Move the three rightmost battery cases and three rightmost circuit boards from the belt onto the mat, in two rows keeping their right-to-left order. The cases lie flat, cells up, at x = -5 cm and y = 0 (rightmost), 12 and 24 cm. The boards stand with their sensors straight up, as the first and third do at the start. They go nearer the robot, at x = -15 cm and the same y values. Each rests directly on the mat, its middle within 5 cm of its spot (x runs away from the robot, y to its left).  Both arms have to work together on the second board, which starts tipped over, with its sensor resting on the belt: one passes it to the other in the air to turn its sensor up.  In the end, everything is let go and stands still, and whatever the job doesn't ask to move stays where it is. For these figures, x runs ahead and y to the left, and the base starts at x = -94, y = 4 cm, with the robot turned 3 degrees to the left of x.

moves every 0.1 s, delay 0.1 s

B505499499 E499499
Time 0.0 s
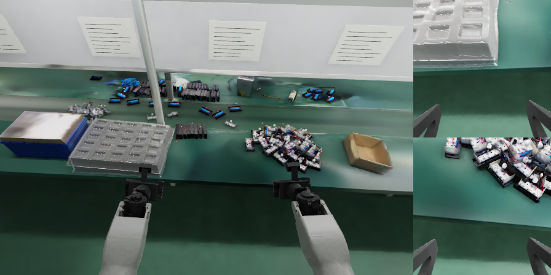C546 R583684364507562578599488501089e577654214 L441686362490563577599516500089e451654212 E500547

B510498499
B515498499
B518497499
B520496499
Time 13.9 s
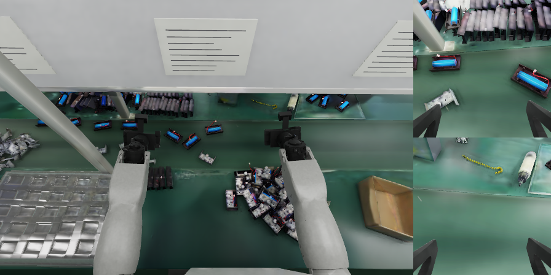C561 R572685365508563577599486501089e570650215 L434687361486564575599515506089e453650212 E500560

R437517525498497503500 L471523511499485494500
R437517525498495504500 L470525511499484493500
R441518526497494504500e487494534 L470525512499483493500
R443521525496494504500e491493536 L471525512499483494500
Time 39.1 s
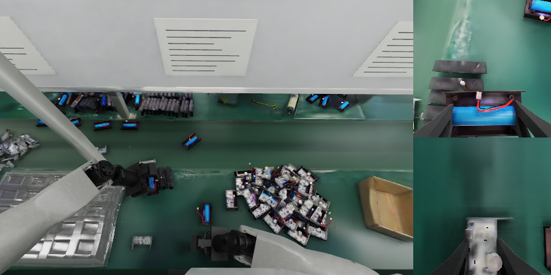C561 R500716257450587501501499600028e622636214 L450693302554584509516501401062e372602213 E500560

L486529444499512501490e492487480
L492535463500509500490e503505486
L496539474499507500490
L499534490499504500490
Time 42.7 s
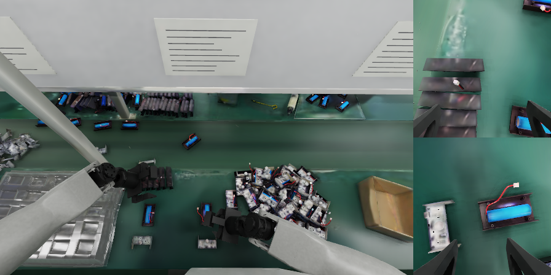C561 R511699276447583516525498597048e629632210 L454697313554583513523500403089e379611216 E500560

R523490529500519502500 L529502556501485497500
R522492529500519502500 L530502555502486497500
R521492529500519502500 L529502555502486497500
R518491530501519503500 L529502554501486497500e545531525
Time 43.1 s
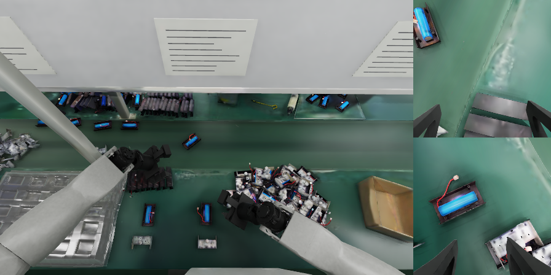C561 R521695291451581532551497586048e628632202 L464699334552582525542501409089e393624225 E500560

R517491530501518503500 L529503553501486497500e547529526
R517493527500516503500 L530507553501487498500
R516493526500514503500 L531509551501488498500
R514494523500511502500 L530512548501490498500
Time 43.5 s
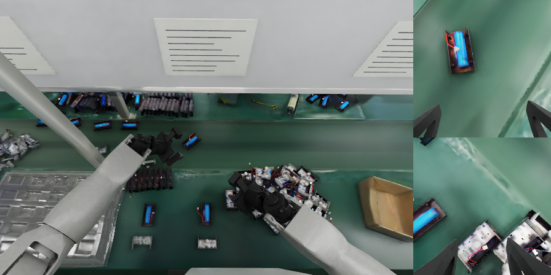C561 R528690304455577545569498572048e622635197 L473703353548580535558501419089e410633235 E500560

R513496521499509501500 L528516546501491498500
R511496517499506500500 L523521536501493499500
R510496515500505499500 L520523525501495499500
R507498510499503499500 L514520512
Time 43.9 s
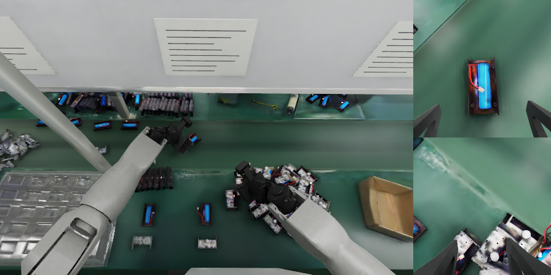C561 R532688310458576549576499565048e619637197 L482709368546579541566501425089e424637245 E500560

R505499507e506498509 L507516506
R504499504e507497508 L501509502
R505498504 L499503501
R506500503 L500498502
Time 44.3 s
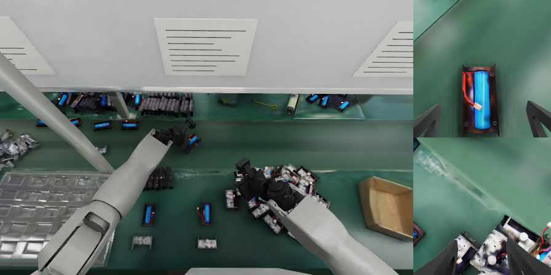C561 R532688312458576549577501564048e619637198 L483715368545579541567500426089e429638247 E500560

R503500501 L501497503
R503500501 L500498502
R503501500 L500499502
R502501500
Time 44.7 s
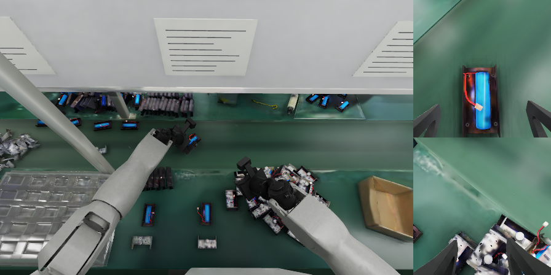C561 R533688312459577549577500564048e619637199 L483715369545579541567500426089e429638247 E500560

hold
hold
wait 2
L501505501500500500481
L502510503500500500481
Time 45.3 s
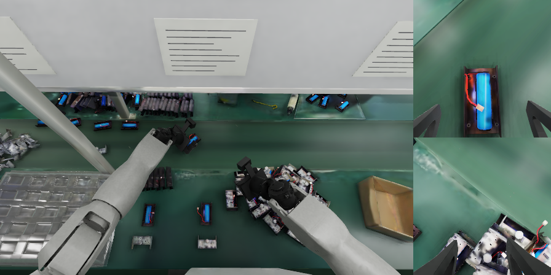C561 R533688312459577549577500564048e620637199 L483715370545579542567501426075e430638248 E500560

L503515504499500500489
L506517504
L506513504
L506509503
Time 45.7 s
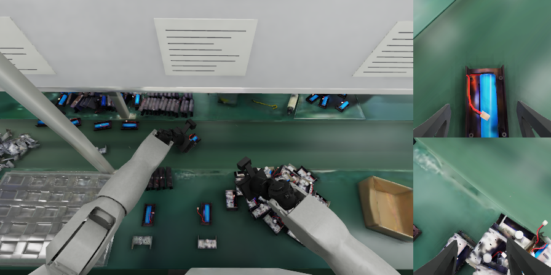C561 R533688312459577549577500564048e620637199 L483721371545579541567500426069e432638250 E500560

L503505501
L502502500
hold
hold
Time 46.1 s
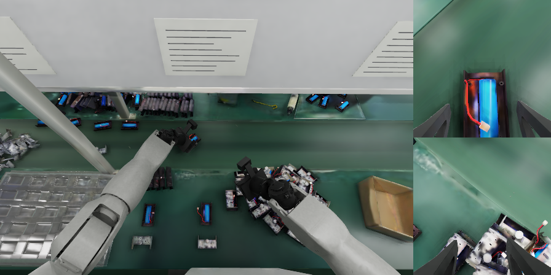C561 R533688312459577549577500564048e620637199 L484721372545579541567500426069e434638251 E500560

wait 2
L501501499500500500460
L501500499500499500460
L500500500500499500460
L500501500500500500460
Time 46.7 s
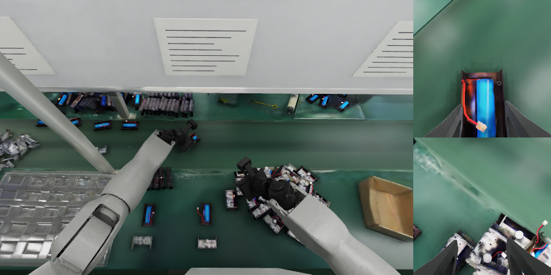C561 R533688312459577549577500564048e620637199 L484721372545579541567500426043e434638251 E500560

L500500500500500500460
L500500500500500500460
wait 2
L499494499
L499487499
